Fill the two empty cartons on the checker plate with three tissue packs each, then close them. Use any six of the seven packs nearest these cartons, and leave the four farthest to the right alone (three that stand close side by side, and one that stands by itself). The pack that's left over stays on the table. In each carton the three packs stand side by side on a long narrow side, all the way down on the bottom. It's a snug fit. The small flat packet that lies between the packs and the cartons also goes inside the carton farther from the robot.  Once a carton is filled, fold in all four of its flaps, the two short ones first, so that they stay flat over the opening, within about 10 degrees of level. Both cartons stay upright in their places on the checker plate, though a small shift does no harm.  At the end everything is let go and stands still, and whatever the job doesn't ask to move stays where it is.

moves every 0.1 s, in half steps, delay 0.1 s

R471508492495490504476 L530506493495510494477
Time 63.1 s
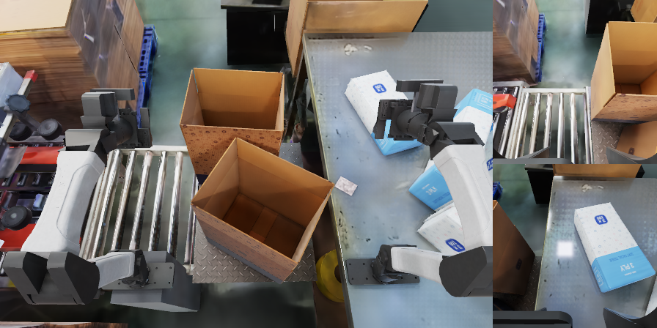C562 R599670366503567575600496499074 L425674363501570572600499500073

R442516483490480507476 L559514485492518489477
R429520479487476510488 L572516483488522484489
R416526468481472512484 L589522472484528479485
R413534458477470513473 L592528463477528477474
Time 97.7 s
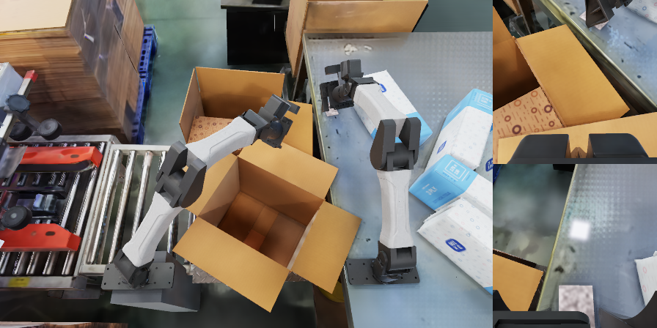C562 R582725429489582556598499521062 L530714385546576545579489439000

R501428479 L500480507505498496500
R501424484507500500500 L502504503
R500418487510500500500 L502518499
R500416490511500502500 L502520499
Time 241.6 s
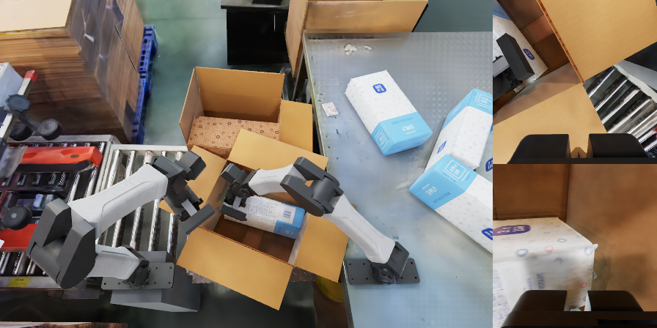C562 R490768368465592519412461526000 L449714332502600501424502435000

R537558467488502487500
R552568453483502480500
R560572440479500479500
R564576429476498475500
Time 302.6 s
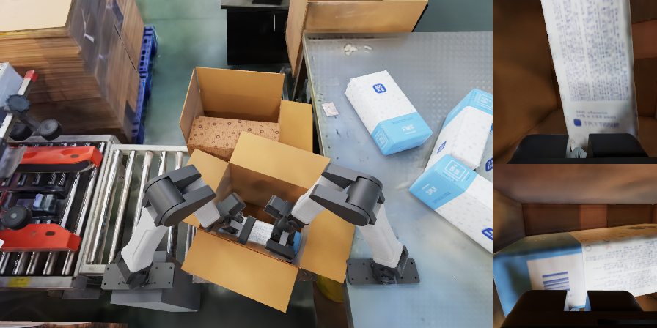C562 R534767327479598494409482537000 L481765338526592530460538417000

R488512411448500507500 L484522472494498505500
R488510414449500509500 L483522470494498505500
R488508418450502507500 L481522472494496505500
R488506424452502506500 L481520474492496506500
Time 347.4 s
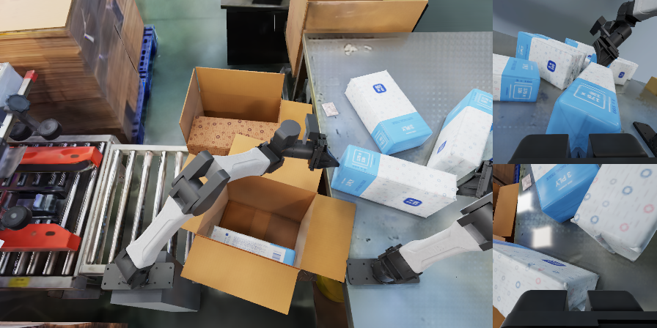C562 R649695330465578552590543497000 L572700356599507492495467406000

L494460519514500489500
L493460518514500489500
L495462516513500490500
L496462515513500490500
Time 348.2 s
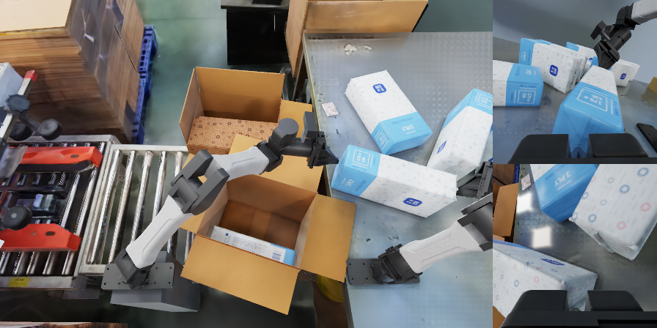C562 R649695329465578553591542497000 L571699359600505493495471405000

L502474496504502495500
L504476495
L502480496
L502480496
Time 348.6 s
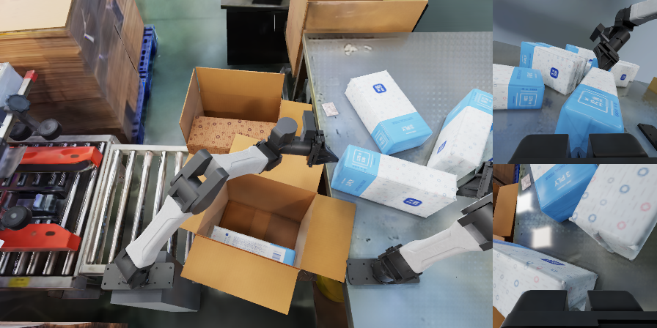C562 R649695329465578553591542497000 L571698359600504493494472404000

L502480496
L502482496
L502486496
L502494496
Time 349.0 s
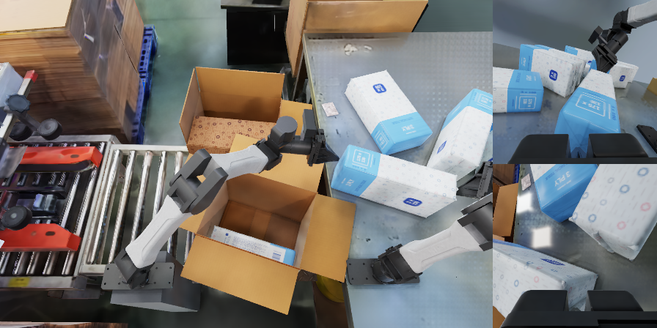C562 R649695329465578553591542497000 L571696359600503493494473404000

L502502499
L500506500
L500506500
L500506500
L500506500
L500506500
L500506500
L500506500
L500506500
R494504505506500495500 L512506496500502503500
R489506508511500492500 L522508493501502504500
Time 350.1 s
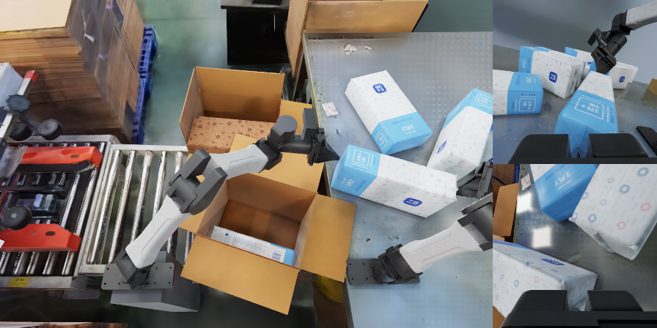C562 R649695329465578553591542497000 L571695359600502493493474404000

R470502507511500502500 L527506482501504504500
R459492509509500508500 L527522467498508507500
R454478512510500513500 L525538453496510508500
R440472513509502521500 L526536448496512508500
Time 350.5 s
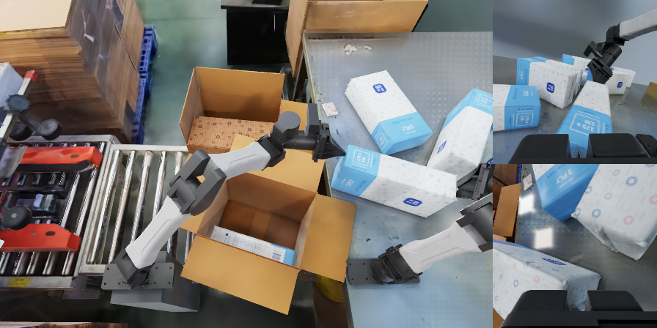C562 R647697329464576554590544498000 L574688359600498491491477403000

R430464513511502527500 L530520440498516504500
R415456514511504534500 L534506429502518499500
R417450513511506534500 L532488430505518496500
R417444513513506533500 L532470433507518492500
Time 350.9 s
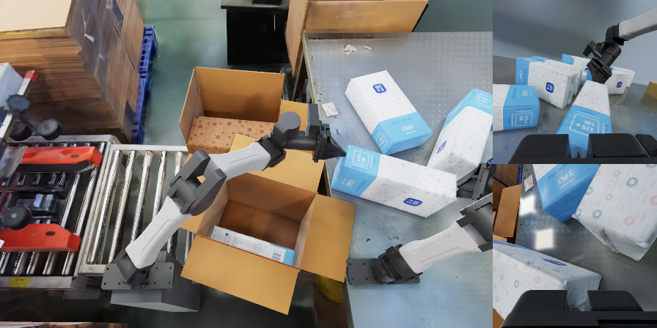C562 R647697329464576554589545498000 L574688358600498491491477403000

R417438513511506532500 L534466432508518491500
R418434512511506532500 L534462432508518491500
R418432512513508530500 L534458432510518490500
R418432512511508532500 L534454432510518490500
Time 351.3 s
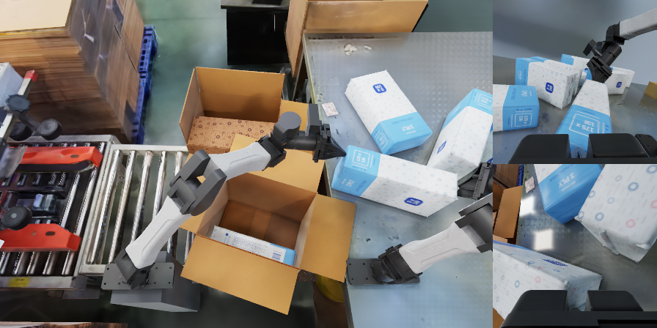C562 R647695329465576555590543498000 L574688358600498491491477403000

R420428510513508530500 L534450432510518487500
R420428513511508532500 L534446432510518487500
R420428513511508532500 L532444430510518487500
R418426512511508532500 L532440430512518486500
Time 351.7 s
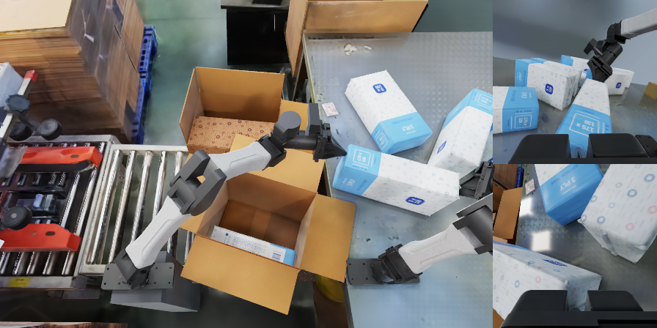C562 R647693329467576556591541498000 L574687358600498491490478403000

R417426513511506532500 L531438431512518486500
R416428511510506530500 L531434431512518486500
R416428511510504530500 L531430431514518485500
R414430510511504527500 L529426433514516485500
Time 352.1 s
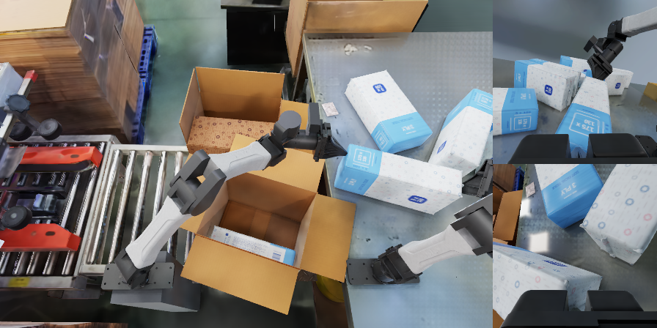C562 R648691330469576557592539498000 L574686358599497490490478403000

R412434509508502527500 L526432432510518487500
R410438508508502527500 L522434433509518488500
R397444513506500531500 L509436436506522491500
R385448517504496532500 L497440440502524493500
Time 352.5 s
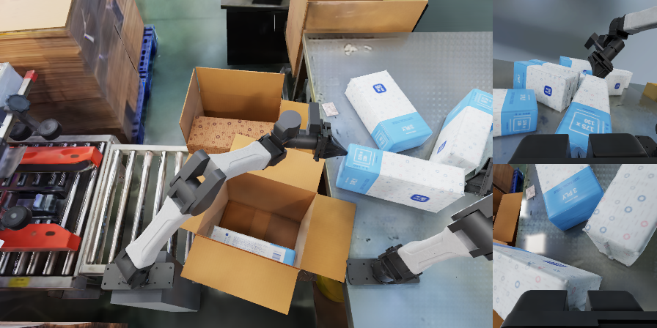C562 R648688330472576559594535498000 L574686358599497489489479403000

R374452523505492534500 L478442451498524497500
R369456526505490534500 L464446462494522499500
R355460527506488541500 L453452461490524503500
R347462526505486544500 L450462460486524505500
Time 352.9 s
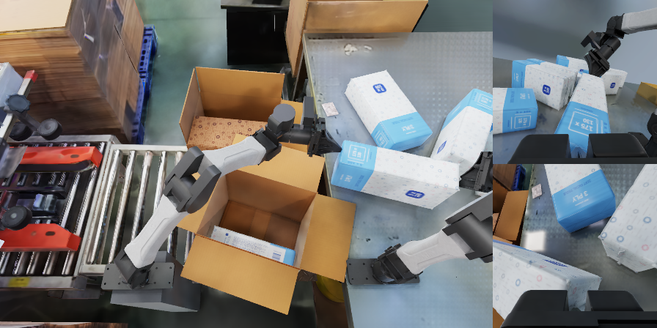C562 R641686333469577557594534504000 L567683360599498485485475404000

R339460526507484550500 L445472461483524508500
R362458520508490547500 L468478454488522504500
R360454521510490550500 L465482454486522505500
R354454523511486552500 L457486457483520508500
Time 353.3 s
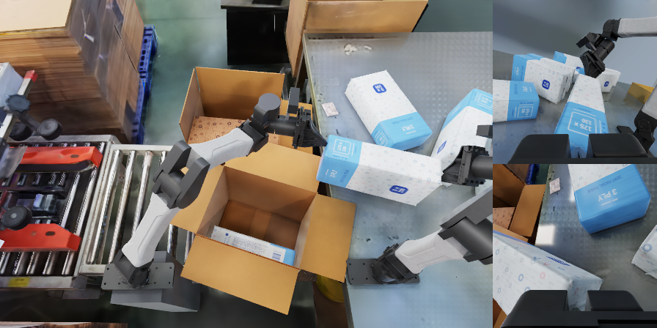C562 R632686336462576553592539511000 L558682363598500482483469406000

R365454517509488548500 L468484454486518505500
R357452523511486552500 L459482466485516506500
R376452516512492549500 L480478460491514504500
R366452519513486550500 L468480464486514505500
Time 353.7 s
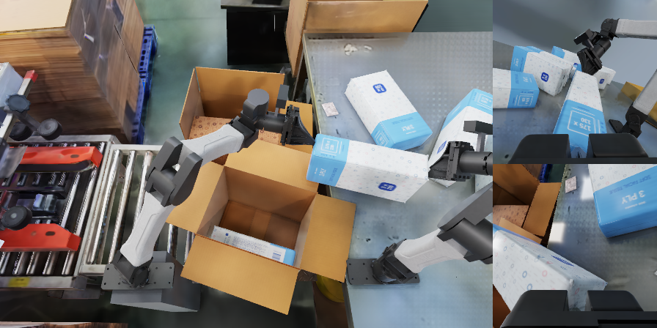C562 R624686339453573550588544518000 L550683365598502480482462409000

R358450525514480552500 L454484469483514508500
R368448525515482549500 L463486468485512506500
R361446525515480554500 L455486474485510506500
R361448525515478556500 L452488473482510506500
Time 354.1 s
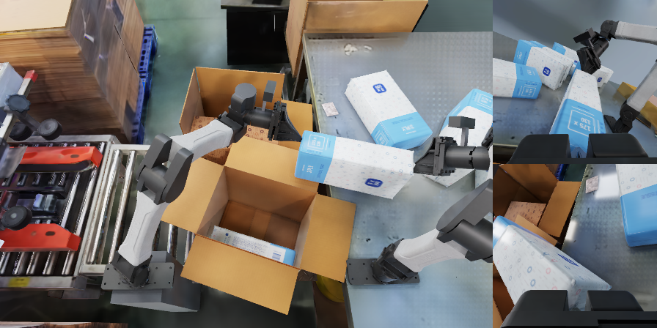C562 R615685343444569547583548528000 L540682368598504479483455412000

R373452521514480552500 L463488468484512505500
R368452525515478554500 L457488473482510506500
R368456527517474555500 L452488476482508506500
R380458523514478552500 L463488468484510505500
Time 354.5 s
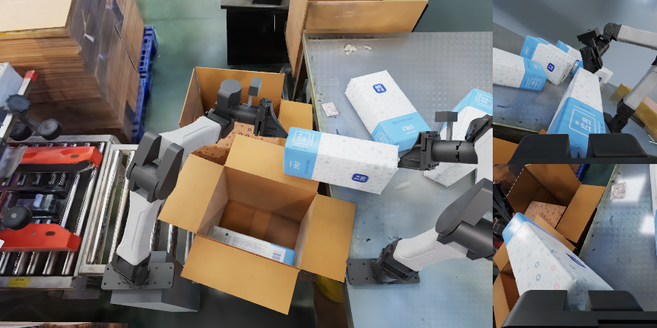C562 R605684346434562543575552540000 L530683372598505480486449415000

R377458526515474554500 L458486474482508503500
R375456527517470552500 L453486475481508504500
R387456523516474548500 L467488470482508503500
R383456524521470547500 L462488473482506503500
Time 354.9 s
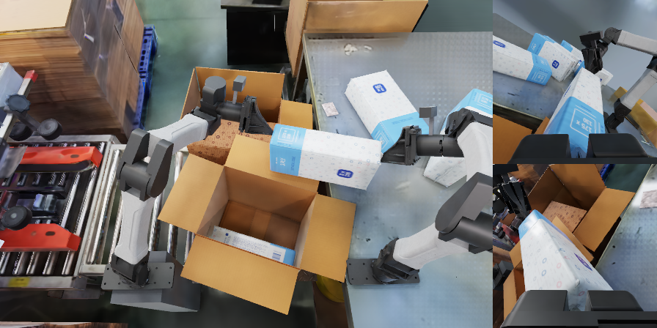C562 R594684350424554536564557552000 L519683375598505483489442419000

R381454528525468546500 L455488474482504503500
R399456522521474541500 L473488468484508502500
R394462523523470543500 L468492471482506503500
R393464524526468541500 L467498473480504503500
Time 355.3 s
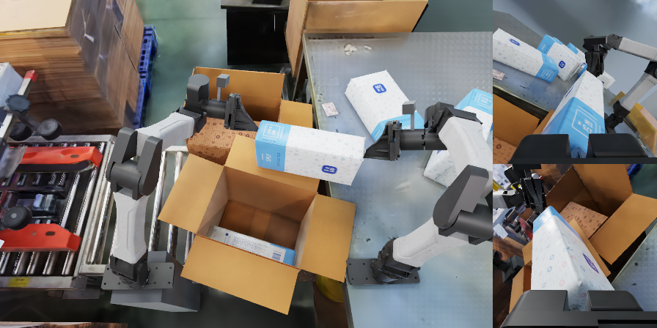C562 R584685354416546528553558562000 L509684379599505488494438422000

R384470525530464540500 L458506474478502504500
R379470526533460540500 L453508478477502503500
R385470524535462539500 L460508477480502503500
R393472521533464537500 L468512474480502503500
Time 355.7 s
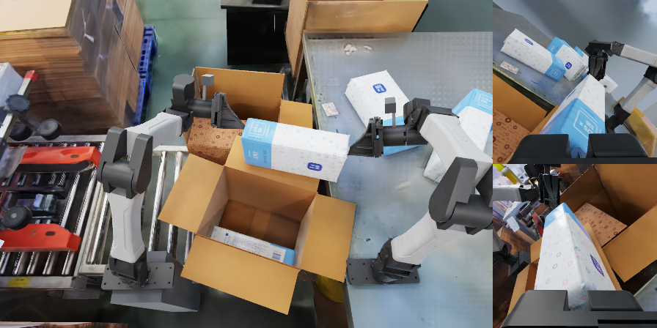C562 R574688358410540519540556573000 L498685382600506494499433426000

R406472518533468533500 L478522474481502502500
R412474514530470533500 L486530475482502503500
R430480508523476527500 L505538471484506502500
R444488505517482522500 L519546468485506504500
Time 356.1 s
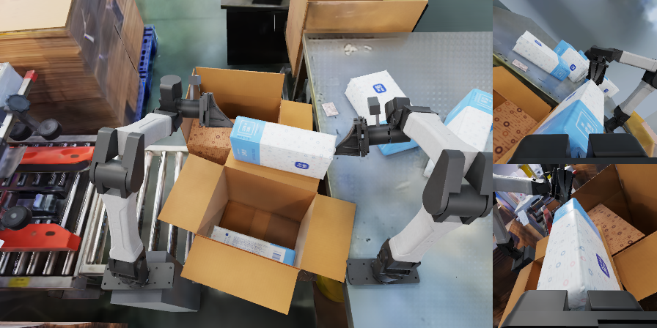C562 R566691360407535511530553579000 L490686383600506498503430429000

R455486504514486519500 L523552467485506504500
R458488501512488516500 L523556470485506504500
R464492499510488513500 L516556478485502506500
R470496497509490508500 L509558486485498506500
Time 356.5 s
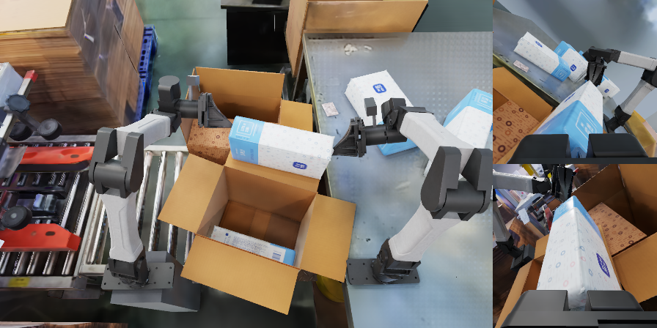C562 R566693360407535510529553580000 L489686383600505498502431428000

R476498495506492505500 L502558493485496506500
R481500494505492504500 L497558500483492508500
R488498491504494505500 L488556501485492506500
R494496489504494505500 L482554503483492508500
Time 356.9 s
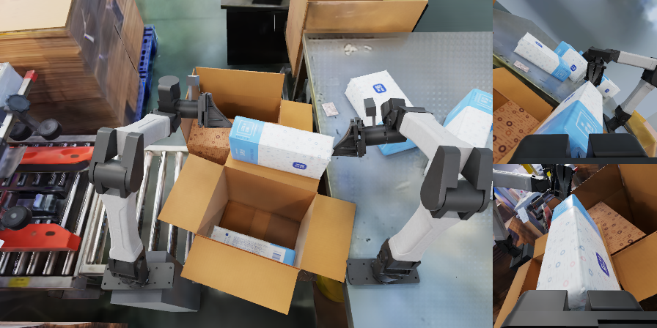C562 R566694360407536510529552580000 L489686384600505499503431427000

R499496488502494503500 L479554506483492508500
R502496486 L479550506483492508500
R505496486 L478546507485492506500
R508494484 L476540511486492505500
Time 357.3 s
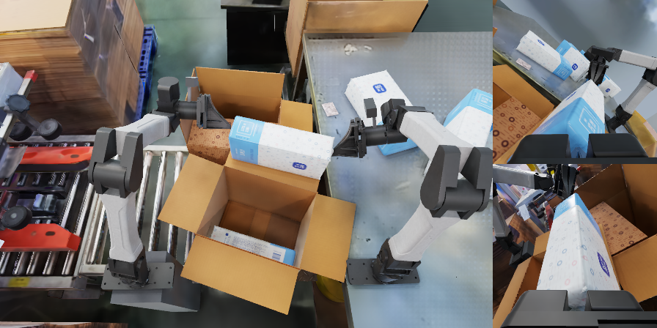C562 R566694360407536509527550582000 L488688384600506499504430429000

R510494487496498501500 L474536512488492504500
R507496490 L480534510490494503500
R502498493 L488534507491496504500
R500500493 L492534503491498504500
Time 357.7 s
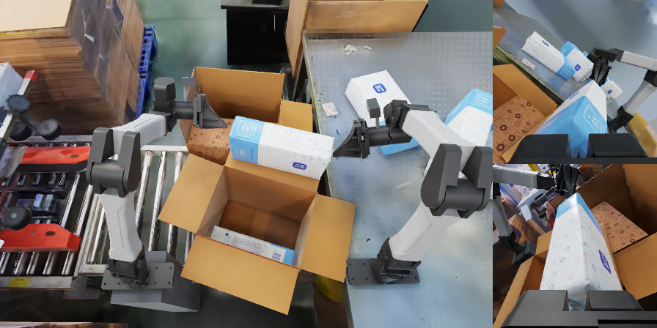C562 R568693359407535508527550582000 L485689385600507501506430429000

R500500493 L494532502490498503500
R499500496 L494530505490498503500
L494530505490498503500
L494528505491498502500
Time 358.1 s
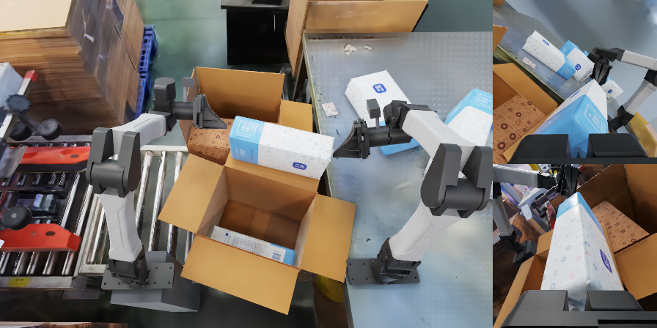C562 R568693359407535508526551582000 L485689384600507501506429430000

L495526504492498503500
L497522502494498502500
L498512501
L500504503
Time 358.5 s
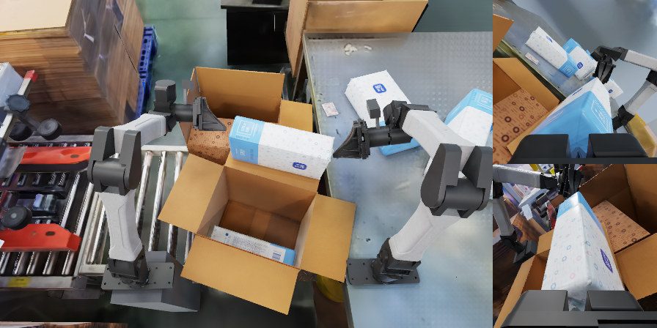C562 R568693358407535508526551582000 L484692385600508501507426433000

hold
hold
R505498504513496490500 L502498506514498512500
R508498507526492481500 L504498509527498522500
R511496512535490471500 L506496511536496531500
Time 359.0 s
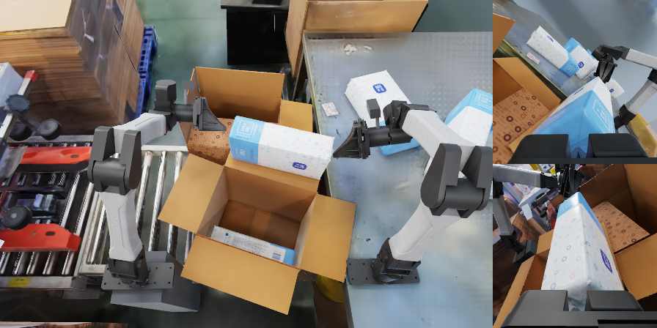C562 R568693359407536508526550583000 L484692386599510502509429431000

R514494512542488463500 L507500502538496537500
R508486517551486461500 L511502492537496539500
R503482523555484461500 L523492487541498541500
R498486527552486463500 L530474487542500536500
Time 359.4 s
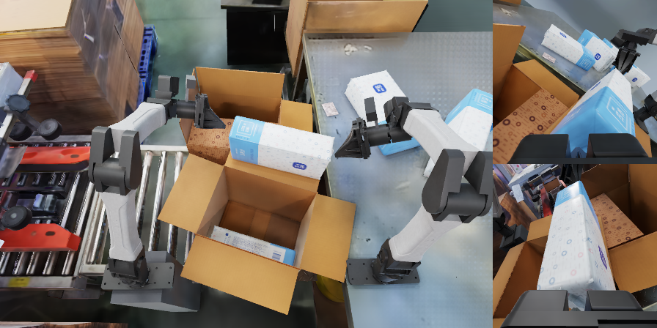C562 R569694359412547508527535590000 L484696389596526508522443421000

R493490528546488465500 L531460491544502532500
R487492525536492478500 L531454491534502519500
R480490523528496487500 L532456489523502510500
R477484520522498496500 L533456480514506502500
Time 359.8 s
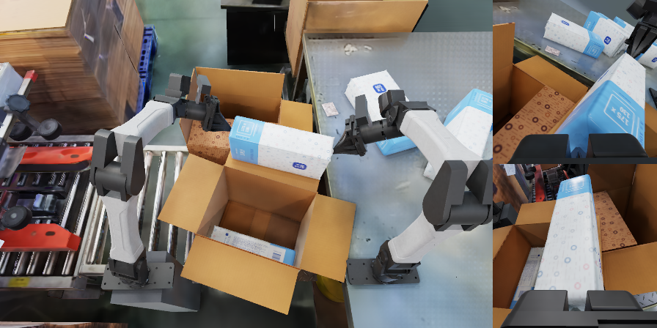C562 R567693361418556511524516596000 L489696387592538510527458413000

R475478517521496501500 L537456472510510497500
R466472515522494509500 L538450464507514492500
R461466515522492513500 L548446454504518489500
R453458508520490517500 L549438443500520487500
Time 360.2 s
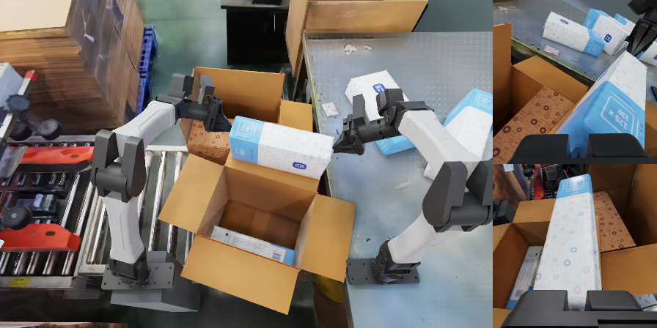C562 R567693362419557511524515596000 L490696386592539510527459413000

R447452500519488521500 L551432431496522485500
R442446486514488525500 L545422421491524482500
R439438473509488528500 L540414410487524480500
R438430464506490531500 L536406402483524478500
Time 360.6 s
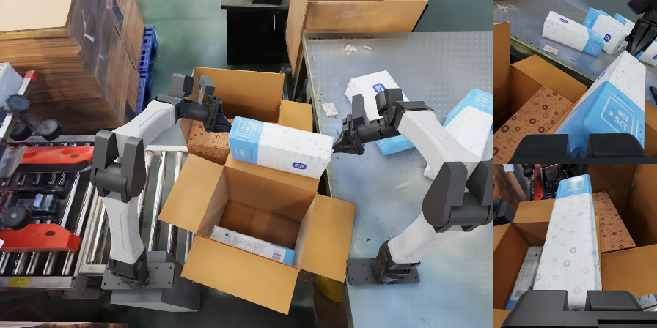C562 R566692362419557511524515596000 L490696385591539509527457414000

R436424456504488532500 L535398398483526475500
R440416460508488534500 L537390407489526473500
R442414466511488534500 L540384417495526471500
R446418481517488532500 L546390432505526471500
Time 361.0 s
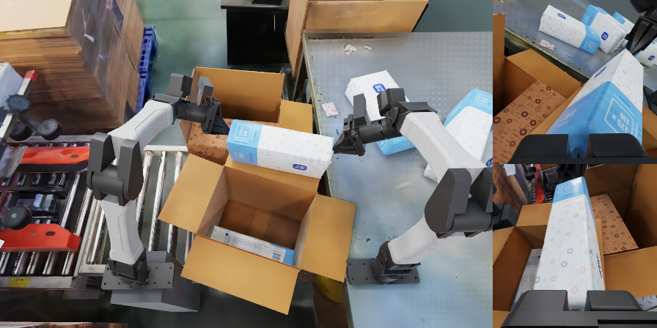C562 R565689359418556512524516596000 L489694381591541507527454416000

R450422493523488530500 L551394444513526470500
R453430511529486528500 L557400462522526473500
R458434527535486526500 L564402479532526473500
R459434546543486523500 L570400497545526473500
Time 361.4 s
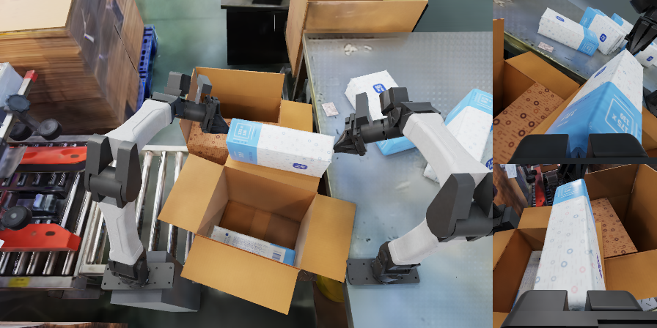C562 R565687359418555513524514596000 L489692381591540508527455415000

R462432562551484521500 L578400516555526476500
R462434572556484521500 L581404524557526477500
R463438573554484519500 L587414525557526479500
R460454560546484518500 L586440508543526480500
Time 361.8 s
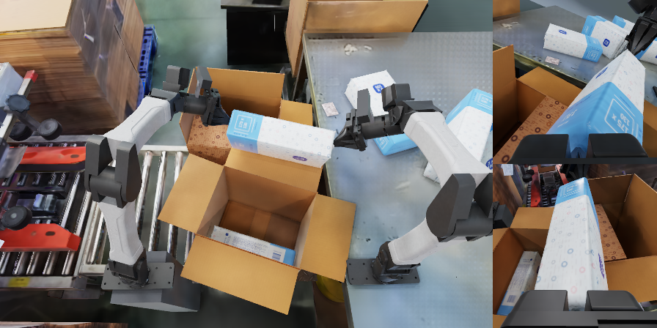C562 R565685364417554518524504597000 L489686388592537515527470409000

R458466547536484518500 L586464490528526484500
R454472522523484520500 L575476460508528484500
R448476501513482523500 L567480439494528485500
R446474478504484525500 L558472421484528485500
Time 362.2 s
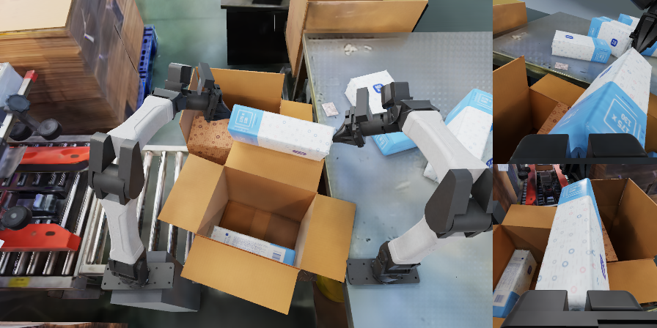C562 R566687368418553520523499597000 L490688393591537519529478407000

R443474461498484527500 L548470404474526485500
R440476438486484528500 L537474384462524486500
R437476420479484531500 L528472371454522485500
R434478410471484532500 L518466361448518484500
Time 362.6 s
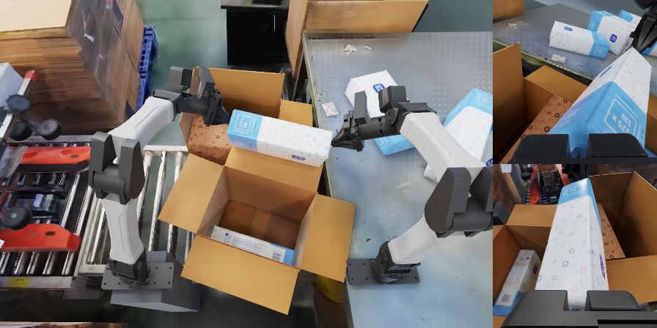C562 R565690364417554516523506597000 L489693389590541515530469410000

R434482402467484533500 L510454362447514483500
R429496400465482529500 L505472358439512486500
R432514401463482528500 L506490360436510488500
R435530414470482523500 L508512368437510493500
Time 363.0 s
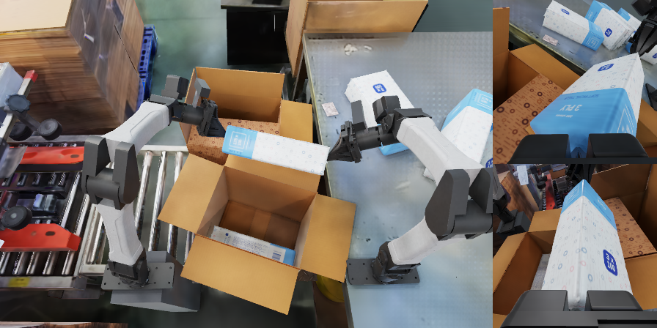C562 R560692351413549502518528594000 L484695376589544507531449420000

R438544429477480520500 L511530379439508496500
R449532459492482516500 L519520403454508495500
R453540475498484517500 L523530415463510498500
R456550485504484515500 L526538425469510499500
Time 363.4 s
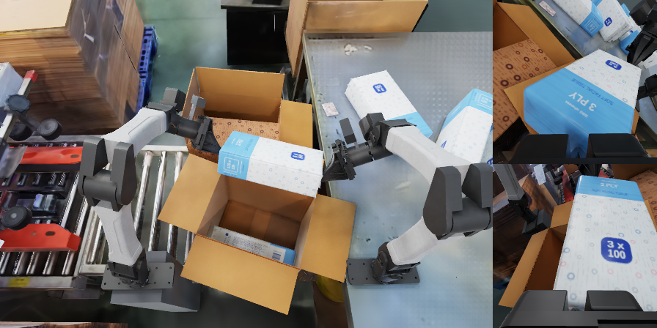C562 R557700339413548488513546588000 L481701366588547498534433434000

R456554491508484517500 L526544432473510501500
R458552501515486516500 L530548437474510499500
R465536517522490519500 L533534447479510496500
R470520523524494519500 L535522456485510494500
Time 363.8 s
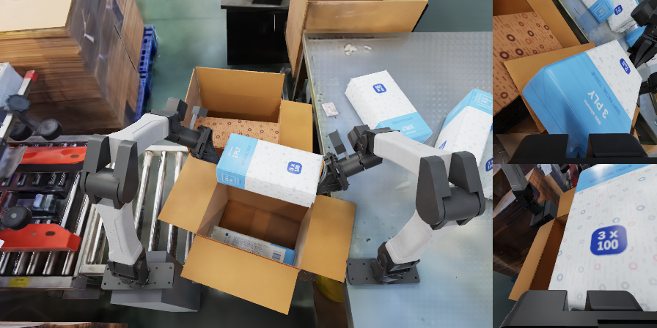C562 R555708334414547479509554584000 L480709362586551494538429440000

R477510520519496516500 L529510468491508494500
R484506509513498510500 L521506474495506496500
R490504503509498506500 L516504481497504500500
R496508498507498502500 L509508486498502501500
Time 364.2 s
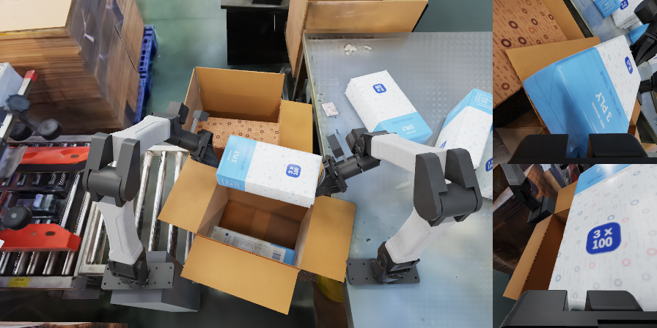C562 R555712334415548479509552585000 L479712361585553493540429442000

R504506495506498501500 L503506488
R508504491 L498504491
R513502490 L496500491499504498500
R515500486 L491498492
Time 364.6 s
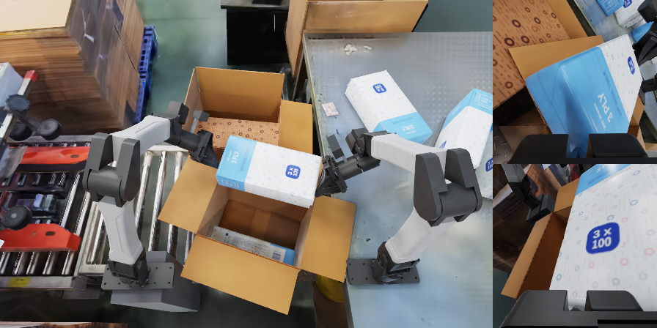C562 R555712334415549479508551586000 L479712361584554493541430441000

R518500484500500500500 L490498493
R519500478 L486496498497500500500
R517500477 L488494501
R514500479 L493494500
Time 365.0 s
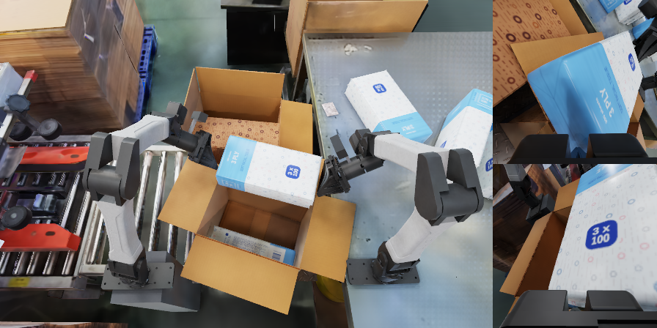C562 R558712334415548480508549587000 L476713361583555492541430442000

R510502480 L499494498
R506502481 L502496499
R504502482 L503496498
R505502484 L502496499
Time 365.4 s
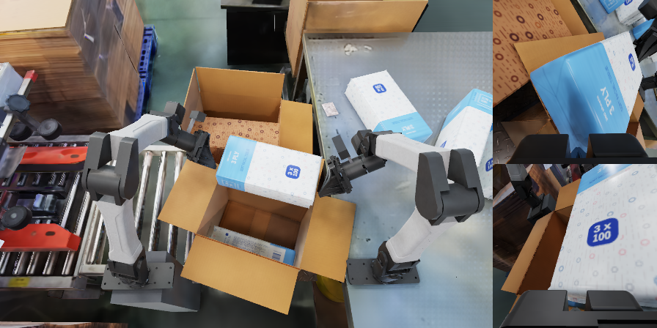C562 R559712334415548480507549587000 L476713361583555492541430442000

R505502484 L502496499
R505500486 L502496499
R502498493 L503496500
R502496499 L503496500
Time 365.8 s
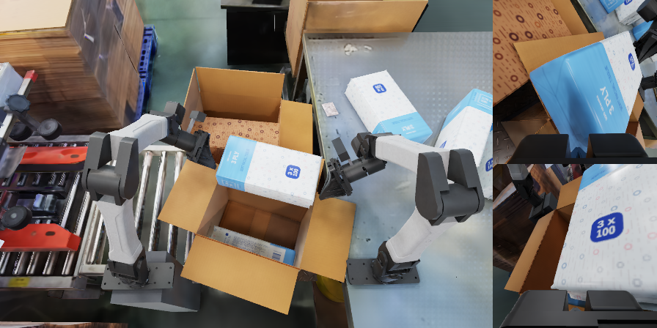C562 R559712331415548479507551585000 L476713361583555492541430442000

L503496500
hold
hold
hold
